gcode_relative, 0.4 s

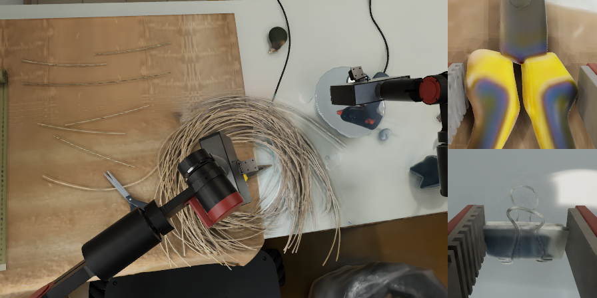R 611 -396 27, 42 3 -91, 9 -100 1, 33. L 428 -102 22, 8 -42 -90, -98 -17 0, 46. Camera 292 71 792, 25 -18 -95, -14 -98 15

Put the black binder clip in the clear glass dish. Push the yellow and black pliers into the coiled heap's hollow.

T1 G91 G1 X-0.3 Y-0.4 Z-3.6 A0.0 B0.0 C0.0 S0.0
T2 G91 G1 X0.0 Y0.6 Z-3.5 A0.0 B0.0 C0.0 S0.6
